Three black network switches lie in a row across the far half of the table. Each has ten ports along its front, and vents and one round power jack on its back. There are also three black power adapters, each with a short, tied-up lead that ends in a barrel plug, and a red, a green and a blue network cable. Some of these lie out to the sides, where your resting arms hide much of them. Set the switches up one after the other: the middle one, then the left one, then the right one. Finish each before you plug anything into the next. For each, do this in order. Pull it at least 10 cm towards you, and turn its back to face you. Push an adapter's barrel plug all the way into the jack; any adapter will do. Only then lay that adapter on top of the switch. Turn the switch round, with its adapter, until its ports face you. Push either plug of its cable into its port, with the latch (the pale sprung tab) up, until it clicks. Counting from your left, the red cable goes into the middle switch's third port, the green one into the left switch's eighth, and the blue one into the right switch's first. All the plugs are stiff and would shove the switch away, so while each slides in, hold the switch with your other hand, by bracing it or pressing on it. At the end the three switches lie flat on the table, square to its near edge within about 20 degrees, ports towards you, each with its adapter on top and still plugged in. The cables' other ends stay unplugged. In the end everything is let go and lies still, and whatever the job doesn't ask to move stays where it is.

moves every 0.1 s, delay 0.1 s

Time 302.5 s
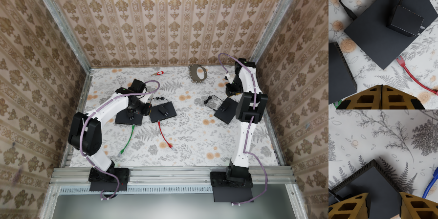C559 R599729410505600502596495527030 L472717377532594514588476460000

R508502497502469502500
R507502497502468503500
R507502497502468504500
R506502497503468504500
R506502496503468504500
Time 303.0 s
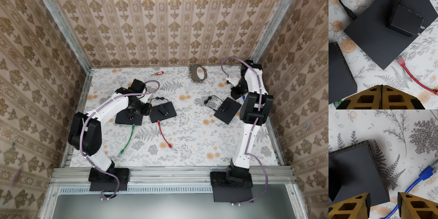C559 R605729407505600502582495557030 L472717377532594514588476460000

R505502496503468505500
R505502497503468505500
R505502497502469505500
R505503495502469505500
R504503494502468505500
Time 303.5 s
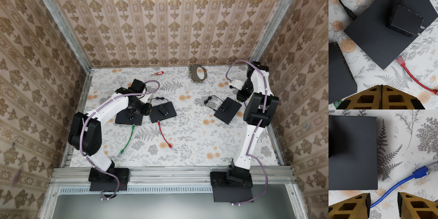C559 R610728404502600504559496581030 L472717377532594514588476460000

R504502493501468505500
R504502493502468505500
R503502493501468505500
R503502491501468506500
R501504491500470506500
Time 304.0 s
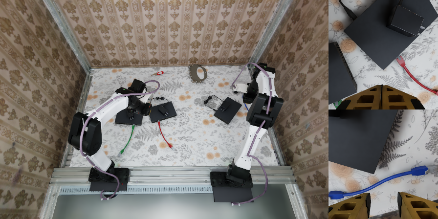C559 R615728401500600504529496596030 L472717377532594514588476460000

R500507490499472506500
R495511491498479506500
R491514493497485507500
R488516493497490507500
R488519494496493508500
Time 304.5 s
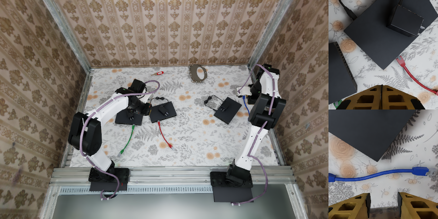C559 R618728400500600505505495600030 L472717377532594514588476460000

R488521494496495508500
R489522495496496507500
R489523495496496507500
R489523495496496507500
R489521497497497507500
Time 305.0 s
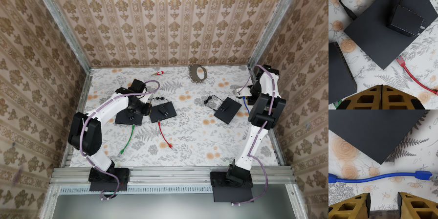C559 R617729399499600503502497600030 L472717377532594514588476460000

R490520497497497507500
R490520498497497507500
R490520498497497507500
R491519498497498506500
R494517497497499505500
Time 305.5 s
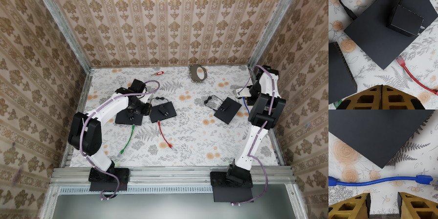C559 R616730398496600503500497600030 L472717377532594514588476460000

R496512499498499503500
R499505501
hold
hold
hold
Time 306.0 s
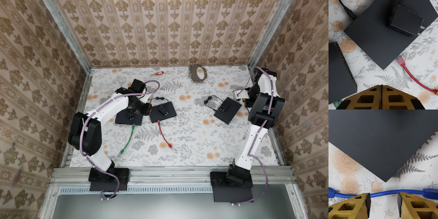C559 R614734398492600500499500600030 L472717377532594514588476460000

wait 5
R498507501
R496515501499499500500
R495521500
R494526499497499501500
R495509500500500500500
R495491503503502499500
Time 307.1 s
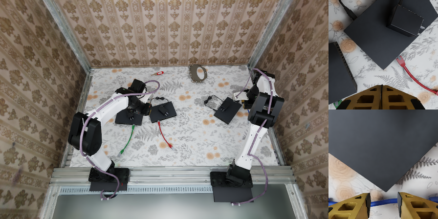C559 R614739398491600499499501600030 L472717377532594514588476460000

R492486497503503500500
R488486492502504500500
R484485485502506501500
R482481484503507501500
R478481480502508502500
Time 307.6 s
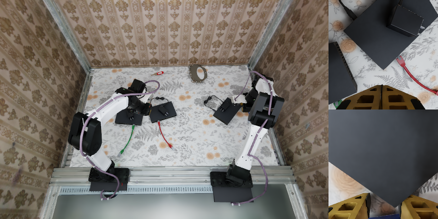C559 R612742393490599497502503600030 L472717377532594514588476460000

R475482480502509503500
R474484481503510503500
R473484483504510503500
R473485485505511502500
R474485487505511502500
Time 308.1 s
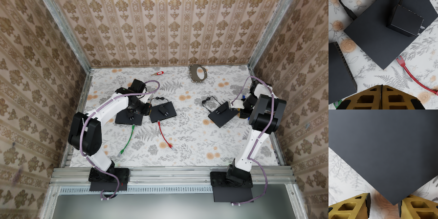C559 R606742383487599496512505599030 L472717377532594514588476460000

R473485488505512502500
R473486489505512501500
R472487488505513501500
R472487488505513501500
R472488489505514501500
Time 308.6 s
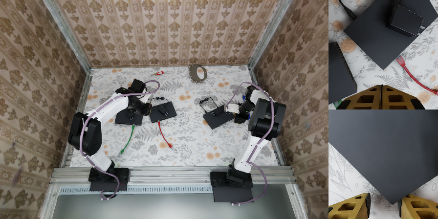C559 R597741376486599499525504597030 L472717377532594514588476460000

R472488490504514501500
R472488491504515501500
R472489492504515501500
R472489491505515501500
R472490491505515501500
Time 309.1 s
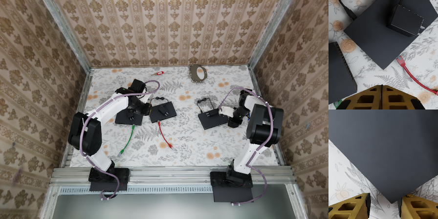C559 R588741370486599502539504592030 L472717377532594514588476460000

R472490492505515500500
R473490494505515500500
R474490496505515499500
R476491496505515499500
R476491497505516499500
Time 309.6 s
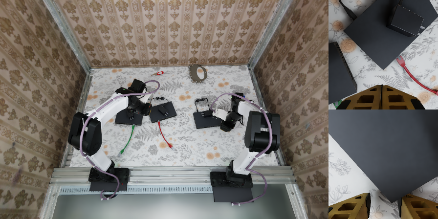C559 R578741365487599504552503586030 L472717377532594514588476460000

R475491497505516499500
R477491499505515499500
R479491500506514499500
R485491502506512499500
R490491503506510498500
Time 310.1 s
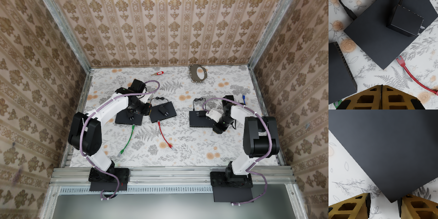C559 R569741362487599506563504578030 L472717377532594514588476460000

R495489506506507498500
R498487507506505498500
R499483507505503499500
R499478506504502499500
R498468504503501500500
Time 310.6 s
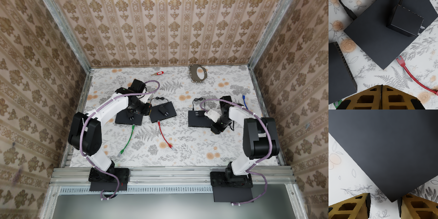C559 R567741361487599506567504574030 L472717377532594514588476460000

R497460499501500500500
R497465497
R498475495
R498485493
R498488495
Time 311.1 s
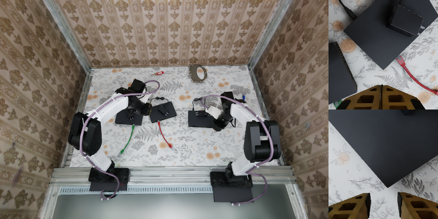C559 R567734362487599506567504574030 L472717377532594514588476460000

R497487498
R497487500
R498488501
R498492502
R499496501
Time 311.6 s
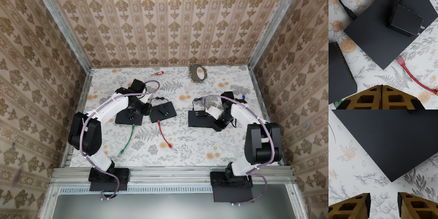C559 R567731361487599507567504574030 L472717377532594514588476460000

hold
hold
hold
hold
R497483504
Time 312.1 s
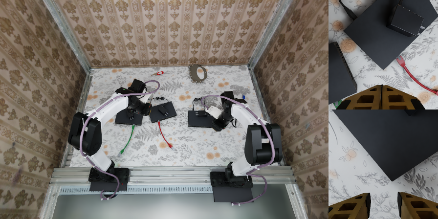C559 R567730361487599507567504574030 L472717377532594514588476460000

R495467506501501501500
R484468515501501503500
R475480518499502504500
R471497515496502505500
R469509517493503506491
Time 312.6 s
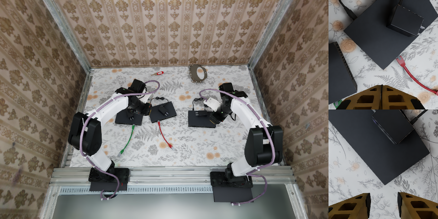C559 R561718368485598513567500574030 L472717377532594514588476460000

R468515520493504506491
R466514525495505507495
R473512520496504506500
R473511523498504506500
R470511527498504506500
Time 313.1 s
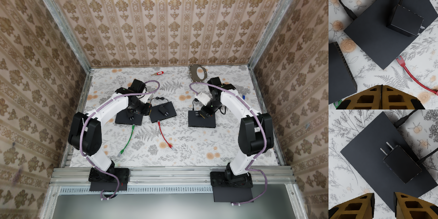C559 R550720376480598509569507572022 L472717377532594514588476460000

R464513532499503507500
R471513525498503506500
R472514524498503506492
R470513529499504507492
R464514534499503507495
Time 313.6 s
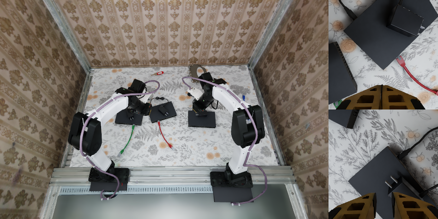C559 R539720384475596509571512570016 L472717377532594514588476460000

R471515526499502506500
R471516526499503506500
R469515527499503507500
R463515534499503507500
R470517526499502506500
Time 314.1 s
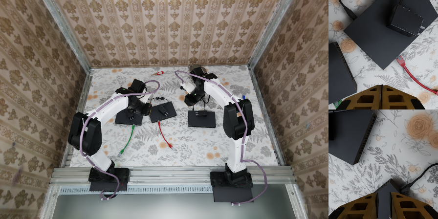C559 R527720395469594511572516568014 L472717377532594514588476460000

R471518524498502506494
R470519525497503506494
R465518532498503507500
R472520521496502505500
R472522518495502505500
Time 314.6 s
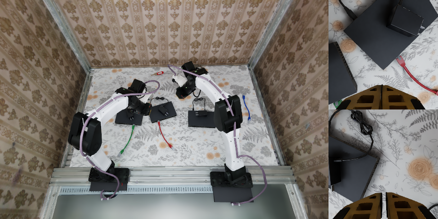C559 R515720407462591515572519566006 L472717377532594514588476460000

R471523519494502505500
R467523526495502505500
R476525516495501504500
R484534506494501502494
R489541502493501501494
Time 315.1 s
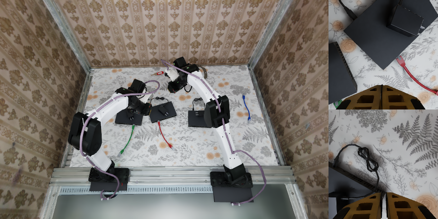C559 R504720417457589517572523565003 L472717377532594514588476460000

R492546504495501501500
R494549503496500501500
R495545502497500501500
R495535504
R494530506
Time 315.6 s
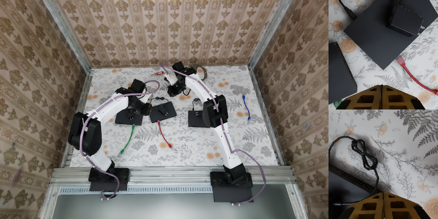C559 R503729415458590512574526562000 L472717377532594514588476460000

R495531506
R495532504
R495530504
R495530504
R496530503
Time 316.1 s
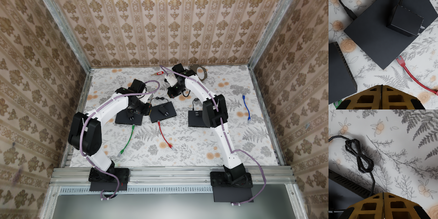C559 R503733415458590512574526562000 L472717377532594514588476460000

R496527503
R495524504
R495520504
R495519504
R496519504
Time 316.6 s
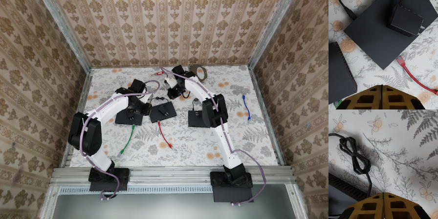C559 R503735415458590512574526562000 L472717377532594514588476460000

R496520503
R497519502
R498518501
R499513500
R500506501
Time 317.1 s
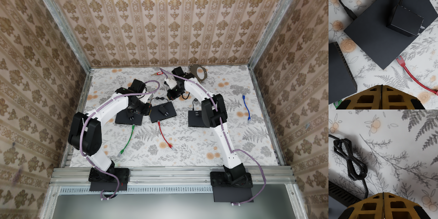C559 R502739416456589512573527562000 L472717377532594514588476460000

hold
R500498501
hold
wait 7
R503499495499502500500
R505499491499504499500
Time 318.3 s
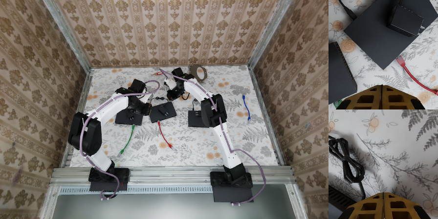C559 R502741416456589512573528562000 L472717377532594514588476460000

R508499487498505499500
R509492485499507499500
R510493484498508498500
R511492483498509498500
R512492484499511498500
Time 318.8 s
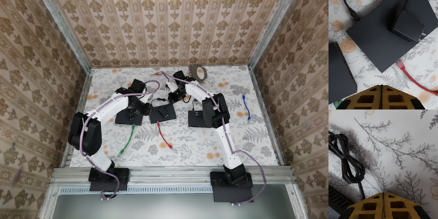C559 R504742411456589512576530558000 L472717377532594514588476460000

R512493485500512497500
R512493485500512497500
R511493487501512497500
R510493487501512497500
R510494488500511496500
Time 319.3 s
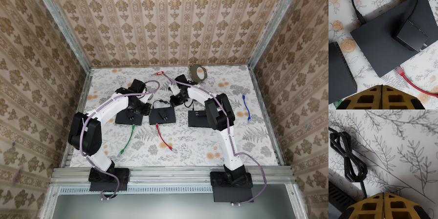C559 R506742405456589514581532549000 L472717377532594514588476460000

R509494490500509496500
R509495491500508496500
R509495489500508496500
R510495488500508496500
R509495489500507495500
